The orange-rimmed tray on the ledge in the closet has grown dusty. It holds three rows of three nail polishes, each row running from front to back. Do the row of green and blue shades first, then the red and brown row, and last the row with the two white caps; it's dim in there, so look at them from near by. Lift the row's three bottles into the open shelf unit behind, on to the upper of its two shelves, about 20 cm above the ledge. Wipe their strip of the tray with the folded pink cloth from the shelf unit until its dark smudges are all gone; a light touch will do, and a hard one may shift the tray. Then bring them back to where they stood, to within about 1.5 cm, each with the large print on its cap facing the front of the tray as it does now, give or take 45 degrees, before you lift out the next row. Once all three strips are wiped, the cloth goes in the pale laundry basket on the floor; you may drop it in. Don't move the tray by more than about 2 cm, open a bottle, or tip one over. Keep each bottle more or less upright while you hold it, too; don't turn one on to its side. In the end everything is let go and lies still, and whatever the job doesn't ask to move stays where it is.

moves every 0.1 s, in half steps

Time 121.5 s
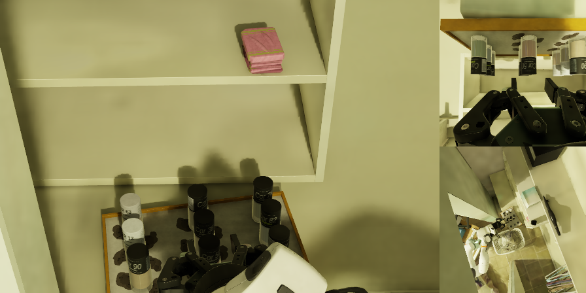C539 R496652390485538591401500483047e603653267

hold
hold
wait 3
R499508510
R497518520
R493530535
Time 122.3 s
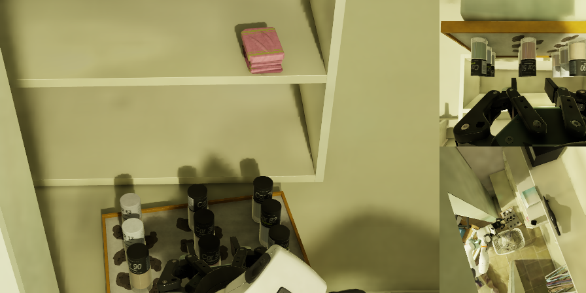C539 R496654390485538591401501483047e603653267

R489540549
R485534552
R481526552506496503500
R480512540506494503500
R482502530505494505500
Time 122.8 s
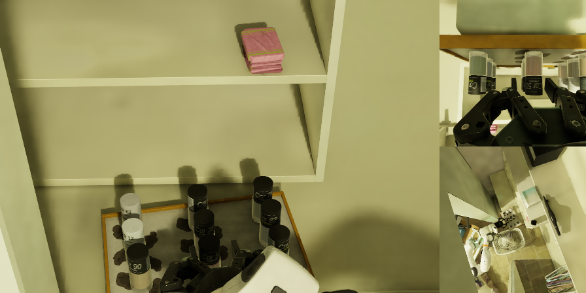C539 R496660395486540591401501485047e602655271

R485496522506494503500
R485494518506496503500
R485494518506496503460
R484494516506496503460
R486498514504496503460
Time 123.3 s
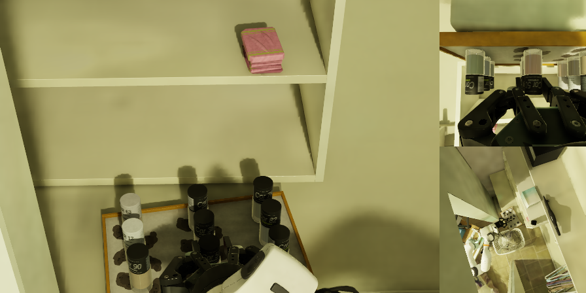C539 R495660396485538591401500484030e602656272

R490500511502496502466
R495500505500498500473
R500500502500500500474
R500500500500500500474
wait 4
R503484496
R503468494
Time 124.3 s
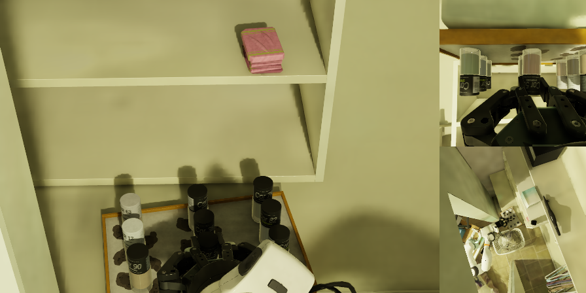C539 R494659398484537591402500483026e601656273

R504434488
R504404484
R506376483
R512362487497500494490
R517360510497502492490
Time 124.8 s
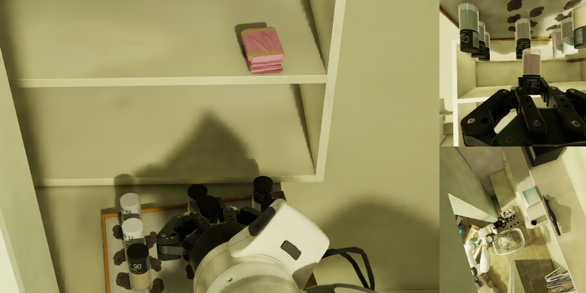C539 R495640396481535592402496481026e600653272

R520362533495502489490
R523376566495502489490
R526388590495500489490
R528398607495500491490
R528406617493498491490
